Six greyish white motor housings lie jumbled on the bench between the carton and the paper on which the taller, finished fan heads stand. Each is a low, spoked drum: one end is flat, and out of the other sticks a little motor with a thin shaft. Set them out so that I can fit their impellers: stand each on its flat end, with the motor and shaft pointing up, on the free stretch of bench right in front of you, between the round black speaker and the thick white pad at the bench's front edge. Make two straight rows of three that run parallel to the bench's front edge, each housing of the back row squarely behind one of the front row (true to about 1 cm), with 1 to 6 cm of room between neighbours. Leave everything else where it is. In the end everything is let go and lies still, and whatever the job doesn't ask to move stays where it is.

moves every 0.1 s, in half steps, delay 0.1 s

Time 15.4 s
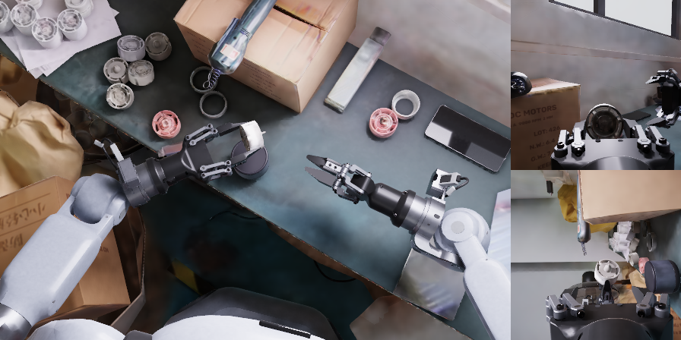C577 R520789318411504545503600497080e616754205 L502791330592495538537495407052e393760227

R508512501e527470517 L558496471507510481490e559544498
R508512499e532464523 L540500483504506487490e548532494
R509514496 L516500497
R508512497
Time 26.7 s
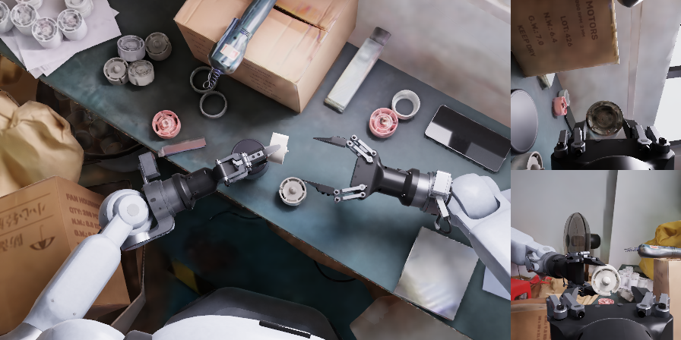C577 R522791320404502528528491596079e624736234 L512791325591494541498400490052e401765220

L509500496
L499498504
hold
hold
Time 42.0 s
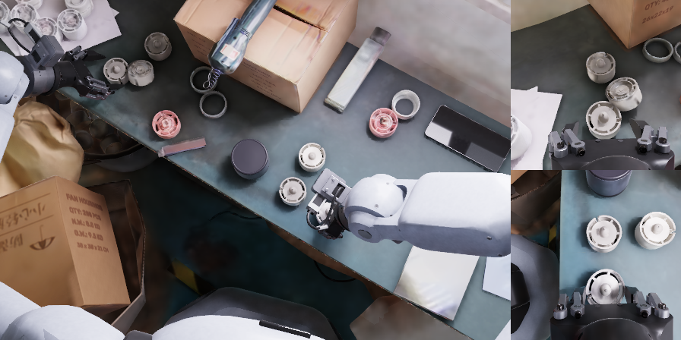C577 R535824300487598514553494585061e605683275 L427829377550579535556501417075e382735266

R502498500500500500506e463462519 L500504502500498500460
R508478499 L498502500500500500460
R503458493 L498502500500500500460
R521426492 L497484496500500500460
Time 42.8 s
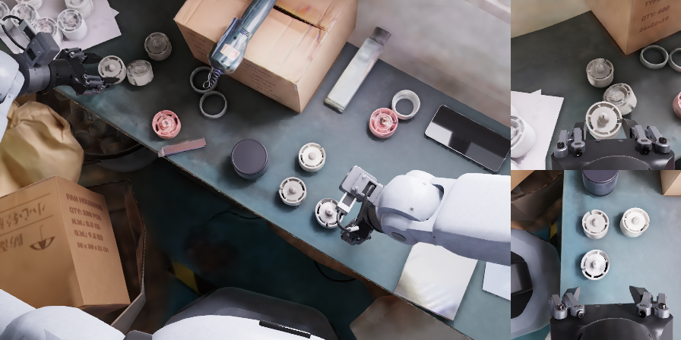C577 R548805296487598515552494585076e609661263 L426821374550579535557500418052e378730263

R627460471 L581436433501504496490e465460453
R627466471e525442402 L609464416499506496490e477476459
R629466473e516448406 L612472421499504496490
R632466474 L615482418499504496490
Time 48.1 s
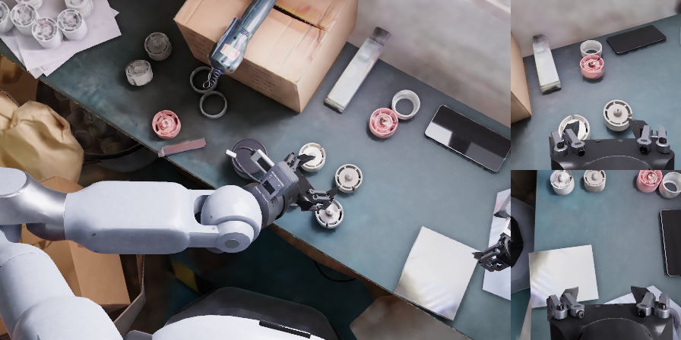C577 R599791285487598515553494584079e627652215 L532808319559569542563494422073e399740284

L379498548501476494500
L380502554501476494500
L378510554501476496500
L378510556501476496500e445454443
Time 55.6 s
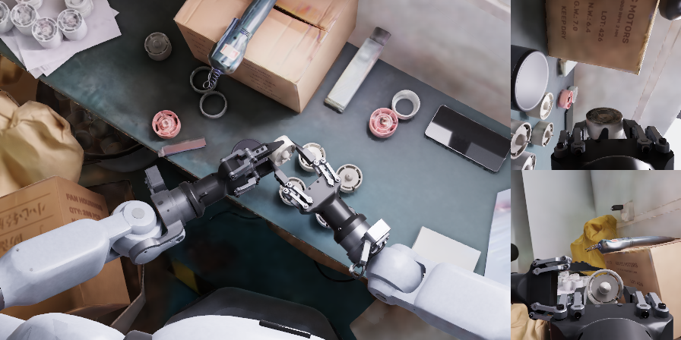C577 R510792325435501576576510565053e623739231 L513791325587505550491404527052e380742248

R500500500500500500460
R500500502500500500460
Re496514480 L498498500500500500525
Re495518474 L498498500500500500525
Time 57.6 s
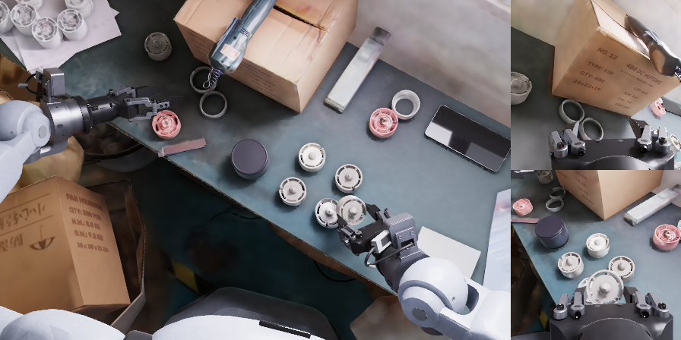C577 R544805297478583552593502537053e635720212 L459807358581545537558438448075e373725258

R532532466467508475490 L424522597537512536500
R534540474467510475490 L427528592535512536500
R518544487474506482490e483510576 L438536586532512533500
R509544496481504487490e484500568 L446544583532512533500
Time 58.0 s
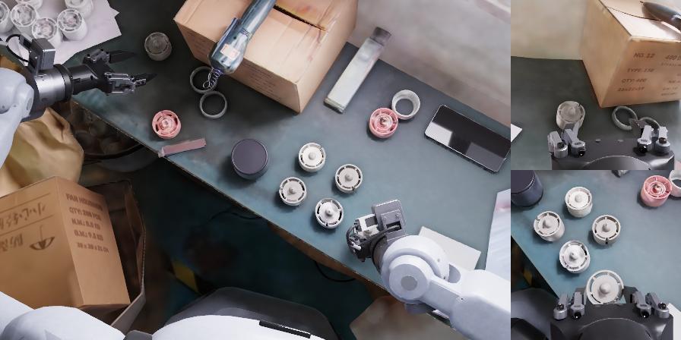C577 R552812290497595530595493531053e632724222 L445813376572555542564471429075e378730264

R506540497491502494490 L473544556525508524500
R498536500 L495538531515504516500e527530515
R495522497e497496509 L500522512508502509500e515520505
R493508497e500492510 L499502508
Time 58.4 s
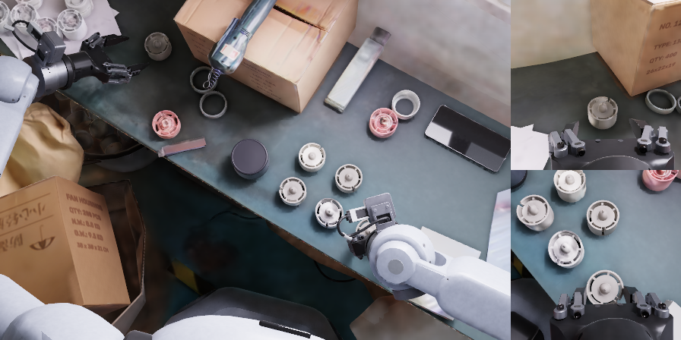C577 R554820289503597525595490530053e630725230 L441822385566560546562492422075e384736270

R494498501 L493498505
R492500499 L494500503
R490500500 L496498503
R494500501
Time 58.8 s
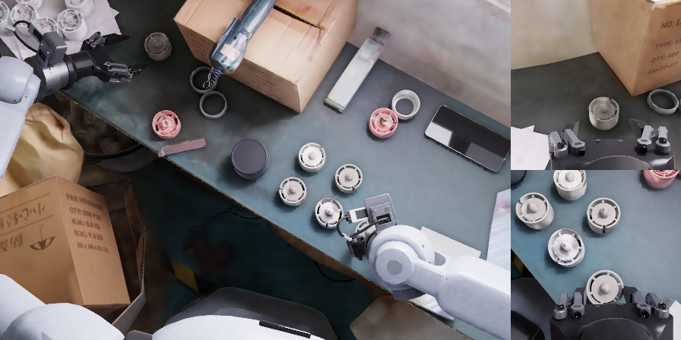C577 R554820289502597525595490530053e630724231 L441822386565559547562493422075e384736270

hold
hold
hold
R500504500 L514512510498502500500
R498508500 L529522517496502503500
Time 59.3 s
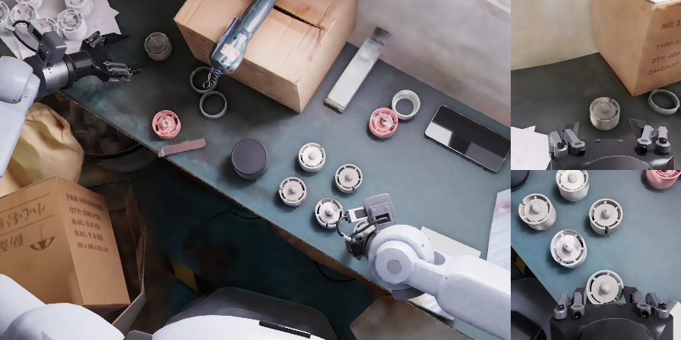C577 R553820289502597525595491530053e630724231 L441822386565560547562493422075e385737270

R498510500 L538526522
R498510500e501474526 L532528523
R500508498500500500522e502464532 L522524518
R504502499500500498522 L517518513
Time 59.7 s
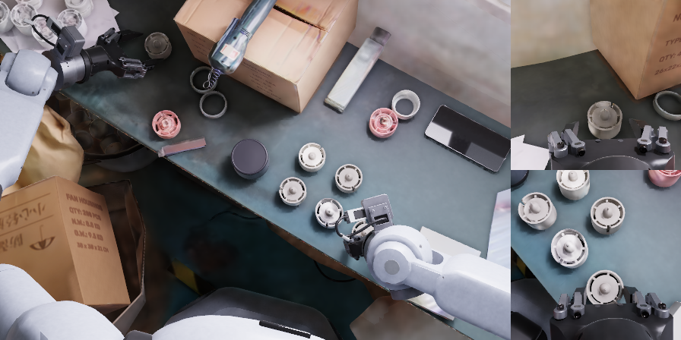C577 R553822290501597525595491530053e630722233 L447828390565561546562493422075e391741275

R502500498500500500519 L508508509500500500460
R500498500500500500507e501476518 L505504503500500500460
R501478496e504462520 L502500500500500500460
R501460496 L502500500500500500460
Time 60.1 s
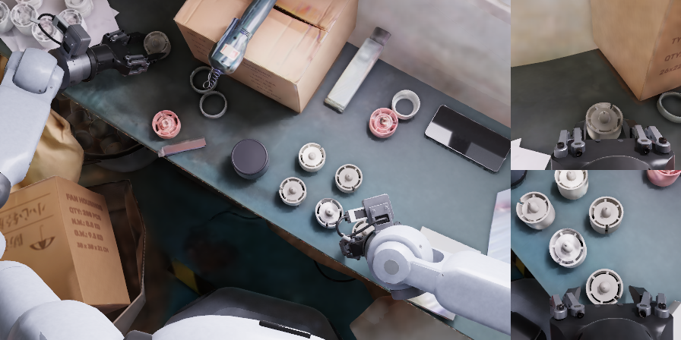C577 R553821289501597525595491530073e631717235 L449829392565561546562493422052e393742276

R511438492509502503500 L499482494500500500460
R520422486515504505500 L496464489500500500460
R549420481530510511506e542436360 L495430470
R575426476543514515506e535422288 L502408453
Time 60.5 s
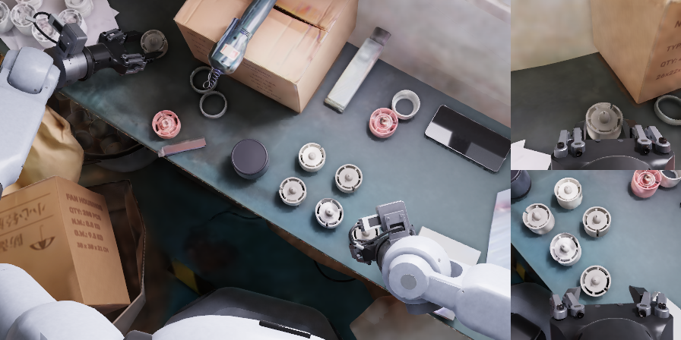C577 R558808288500594534596490527074e634709224 L447824390564561546562493422052e389739273

R596444456542516517505 L529416422500506500490
R600454456542516519500 L556434394502508500490e441450429
R608462456542518517500 L577458376500508498490e451456432
R610468458542518517500 L581468376499506496490
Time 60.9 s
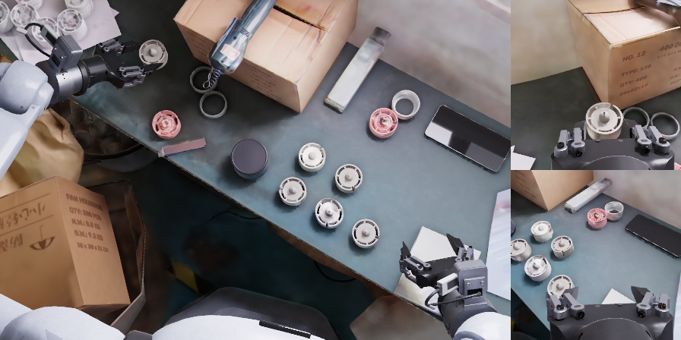C577 R577795284494576564599495515079e634692180 L452809375565561546562494422052e376727262

R594480467533514512500 L583478375500508498490
R574490473522512508500e474458466 L583482373500508500490
R534494486511506506500e493478493 L583482375500506498490
R511502494 L585482375498506498490e486466476
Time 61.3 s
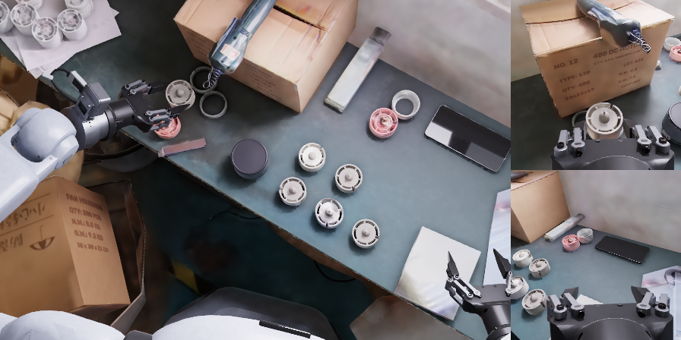C577 R594790278495560580600501506079e625680162 L466804352566560546560495420052e369717254

R498498502 L590484380498506498490e492490479
R498498502 L598482387500506498490
R496498503 L606486400500506498490
R496496503 L617488406497506496490
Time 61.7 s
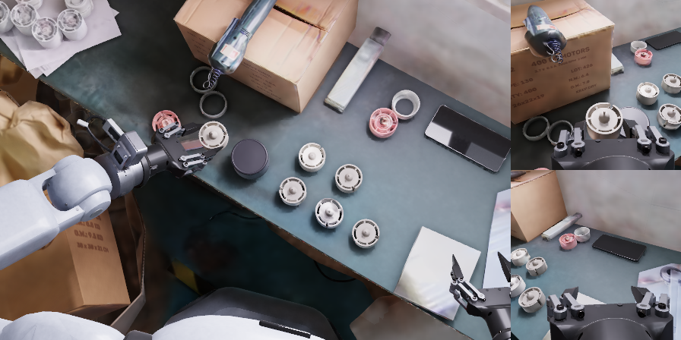C577 R595790278495560580600501506079e625679162 L484801331567560544558496419052e368716250

R496498503 L625486425499506496490
L631484440501506496490
L636486455501504496490e575636497
L638488465e591630508
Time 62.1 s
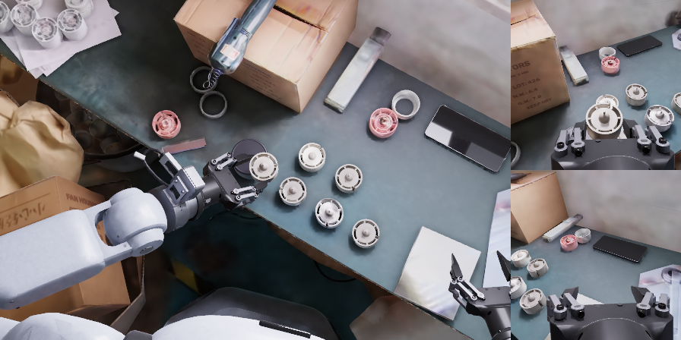C577 R595790278495560580600501506079e625679162 L508800317568560542555496417052e377737248

L639488473499504496490
L640492475499506496490
L635502480
L634510478502504500490e614564547
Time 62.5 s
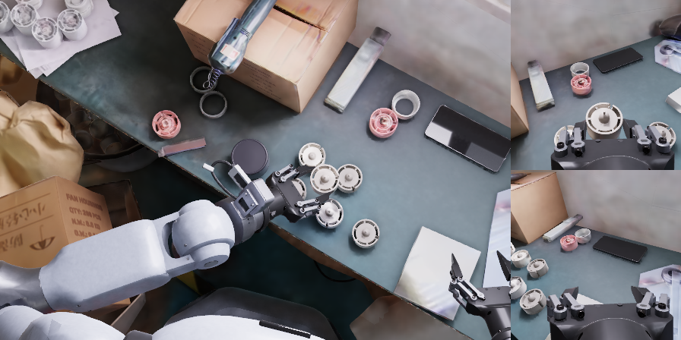C577 R595790278495560580600501505079e625679162 L536799312570558541553495416052e398760252

L628530479e605546552
L622548478500506500490
L582572483
L545584492
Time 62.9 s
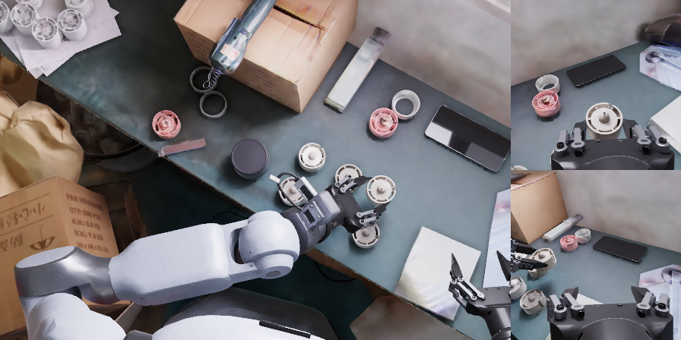C577 R595790278495560580600501505079e625679162 L561805308572557540551495414052e418770259

L514572498e510496523
L504548497e499490527
L499522504
L500510498
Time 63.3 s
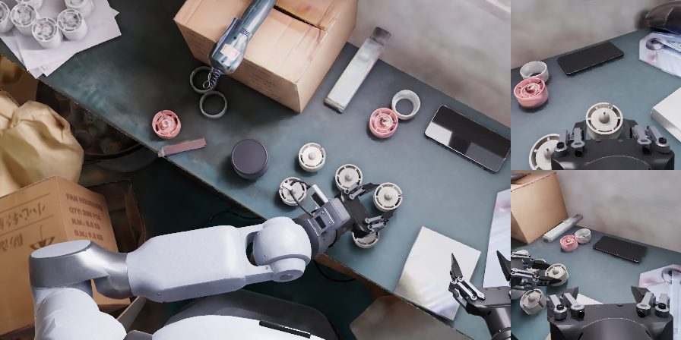C577 R595790278495560580600501505079e625679162 L565816307572558539551495414052e422771262

hold
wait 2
L502502502500488500490
L502504502500474498490
L506510491497474496490
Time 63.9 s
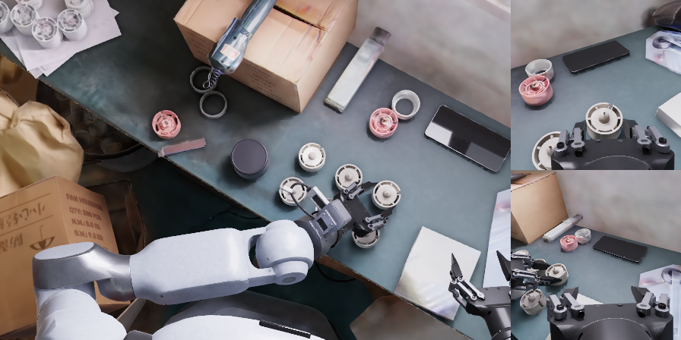C577 R595790278495559580600501505079e625679162 L565817308569557544557496418052e424772260

L503514491498476498490e531518470
L500512498498486500490e516506497
L503510491
L500504502500500500514
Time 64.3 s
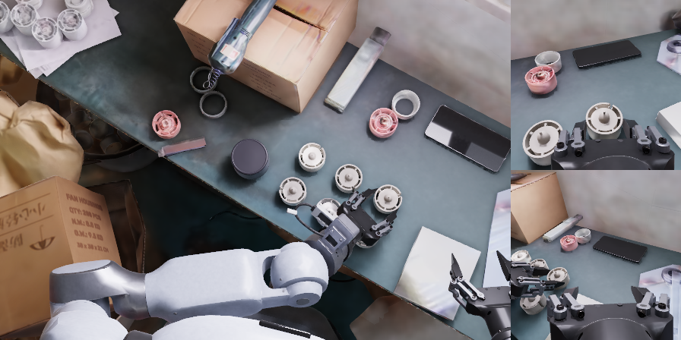C577 R595790278495559580600501505079e625679162 L565819307563557552567494426052e429775255

L500504500500500500511
L491484494500500500509e489490520
L483462487e482488522
L459428487
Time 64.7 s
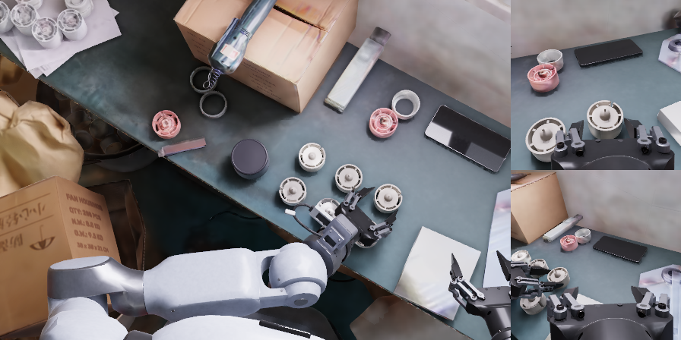C577 R595790278495559580600501505079e625679162 L564818307562558553568494427061e426774256

L433412488
L402422509
L387436526e383432519
L375454539e374412523
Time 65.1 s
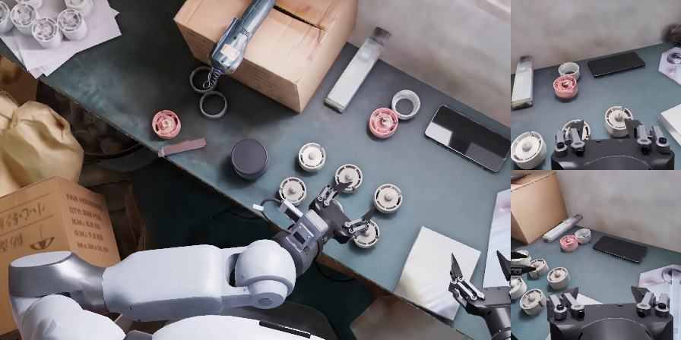C577 R595790278495559580600501505079e625679162 L548804307563558552567493426061e411766258

L378454544
L376462546
L374466547
L374470547
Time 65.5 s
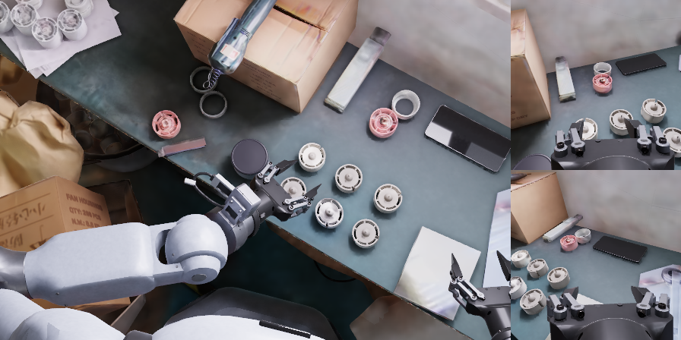C577 R595790278495559580600501505079e625679162 L522796316563557552567493426061e386745260

L376470546
L403478536
L429484525e466422482
L465494508e485466486
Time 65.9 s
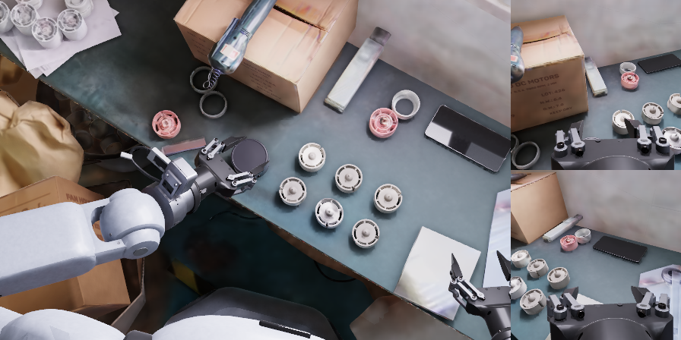C577 R595790278495559580600501505079e625679162 L500790325563557553567494426061e371721257

L489500504
hold
hold
hold
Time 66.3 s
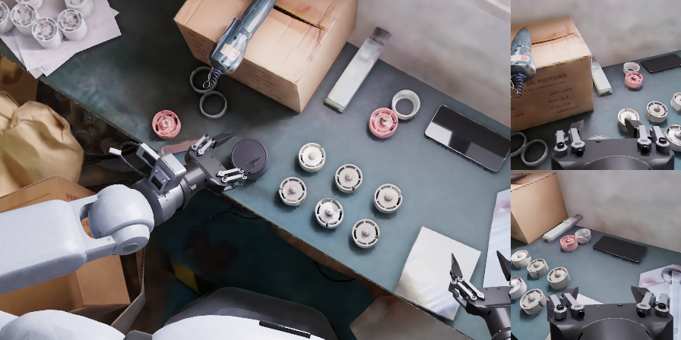C577 R595790278495559580600501505079e625679162 L497790326563557553567494426061e370717255

L500504498
hold
hold
hold
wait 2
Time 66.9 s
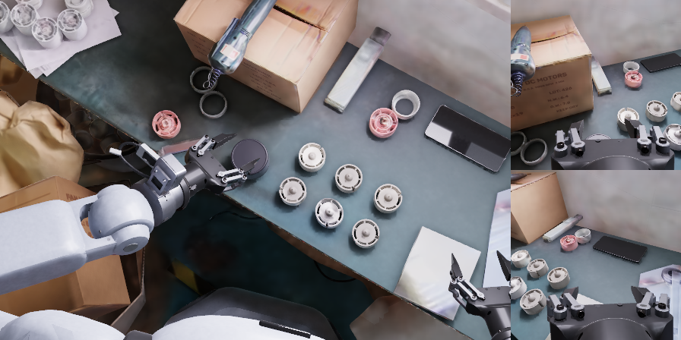C577 R595790278495559580600501505079e625679162 L497790325563557553567494426061e370717255

hold
hold
hold
hold
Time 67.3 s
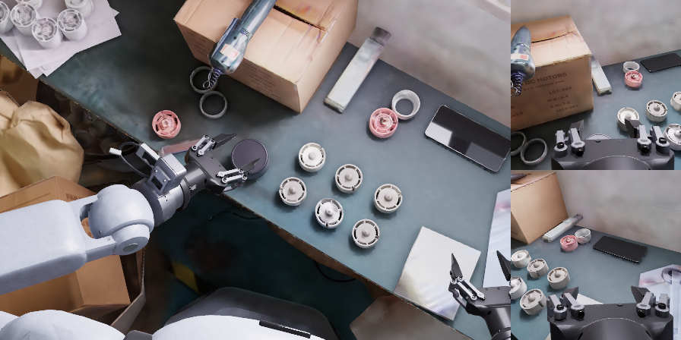C577 R595790278495559580600501505079e625679162 L497790325563557553567494426061e370717255

hold
hold
hold
hold
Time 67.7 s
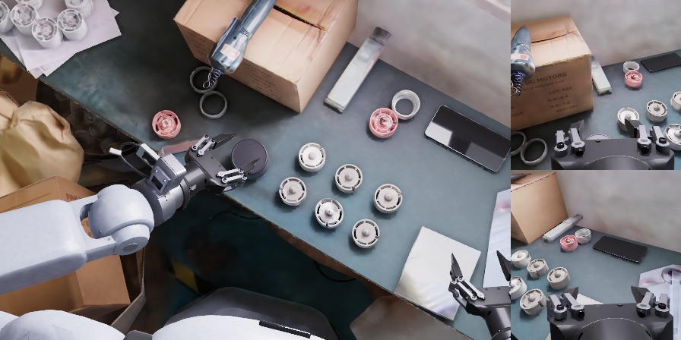C577 R595790278495559580600501505079e625679162 L497790325563557553567494426061e370717255

done
